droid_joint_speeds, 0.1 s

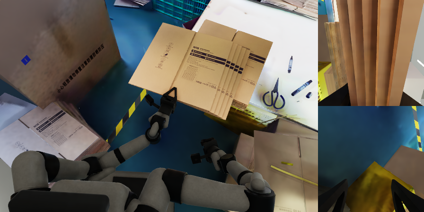R joints 30 107 -10 -115 -24 -7 5, 313 -381 342, 52 25 -82, 74 35 58, 57. L joints 0 -12 -56 -80 85 -36 4, 512 -212 542, 94 -35 -2, 2 -1 100, 28. Camera 3 -196 1415, 44 5 -90, 6 -100 -3

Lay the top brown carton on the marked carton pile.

[0.00, 0.00, 0.00, 0.00, 0.00, 0.00, 0.00, 0.36, 0.01, 0.19, 0.00, -0.23, 0.01, 0.03, 0.06, 1.00]
